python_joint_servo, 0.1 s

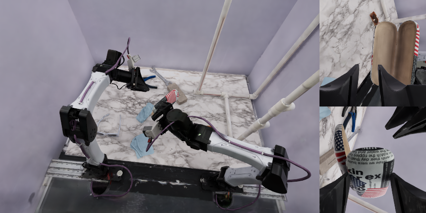R joints 65 74 60 -11 20 -87, 250 22 278, 66 63 -41, 23 35 91, 59. L joints -7 99 95 -48 57 -14, 361 114 276, 23 -87 -45, -36 -50 79, 28. Camera -158 10 923, 54 3 -84, 9 -100 2
right.servo_j([1.138, 1.294, 1.038, -0.186, 0.349, -1.514])
right.gripper.move(0.059)
left.servo_j([-0.121, 1.733, 1.660, -0.836, 0.992, -0.250])
left.gripper.move(0.028)

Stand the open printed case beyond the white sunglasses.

right.servo_j([1.132, 1.280, 1.027, -0.151, 0.320, -1.516])
right.gripper.move(0.018)
left.servo_j([-0.125, 1.744, 1.647, -0.846, 1.022, -0.235])
